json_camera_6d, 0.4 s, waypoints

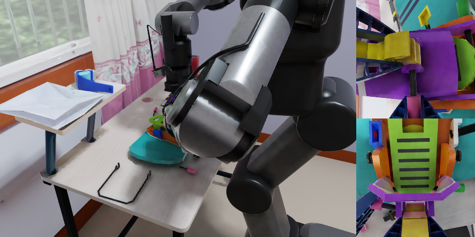R 18 -37 996, 7 89 44, 61 -39 69, 20. L -21 7 984, -11 -5 99, 44 89 10, 12. Camera 601, 0 -87 -50
{"right": {"position": [0.018, -0.037, 0.996], "rotation": [-0.790, -0.220, 0.573, 0.609, -0.390, 0.690], "gripper": 0.020}, "left": {"position": [-0.021, 0.007, 0.984], "rotation": [0.891, -0.448, 0.079, 0.440, 0.893, 0.095], "gripper": 0.012}}

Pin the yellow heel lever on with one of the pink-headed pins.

{"right": {"position": [0.019, -0.037, 0.996], "rotation": [-0.790, -0.220, 0.572, 0.609, -0.390, 0.690], "gripper": 0.014}, "left": {"position": [-0.019, 0.006, 0.988], "rotation": [0.892, -0.444, 0.088, 0.437, 0.895, 0.093], "gripper": 0.000}}
